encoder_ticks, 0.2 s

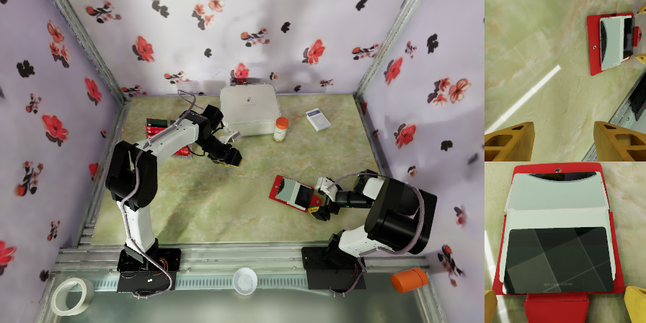R joints -28 86 29 -38 -47 -96, 205 -276 23, 29 68 -68, 91 -40 -1, 92. L joints -29 113 88 -56 39 -2, 304 22 114, -19 -62 -77, -42 -66 63, 41. Camera -113 -2 851, 50 -1 -86, -1 -100 0
1733,3026,2375,1617,1511,950,92,1716,3331,3048,1411,2495,2024,41

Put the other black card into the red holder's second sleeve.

1735,3027,2376,1617,1511,951,93,1665,3390,3110,1452,2477,1935,40
